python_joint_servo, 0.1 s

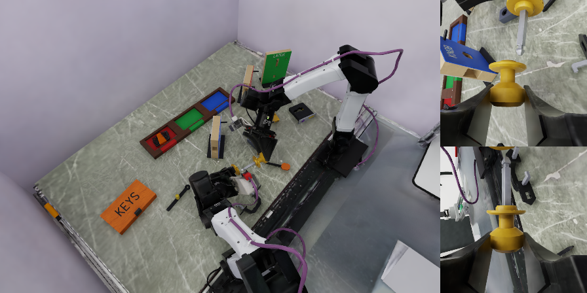R joints 32 97 55 -31 -61 -2, 166 -24 107, -34 82 -46, 51 -25 -82, 40. L joints -19 62 20 0 55 75, 212 106 101, 15 -91 -37, -80 10 -59, 40. Camera -47 446 939, 36 -41 -84, -75 -67 0
right.servo_j([0.558, 1.700, 0.966, -0.544, -1.066, -0.042])
right.gripper.move(0.040)
left.servo_j([-0.324, 1.082, 0.354, -0.002, 0.955, 1.313])
left.gripper.move(0.040)

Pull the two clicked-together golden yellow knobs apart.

right.servo_j([0.569, 1.703, 0.970, -0.483, -1.075, -0.036])
right.gripper.move(0.000)
left.servo_j([-0.340, 1.083, 0.352, 0.004, 0.978, 1.316])
left.gripper.move(0.000)
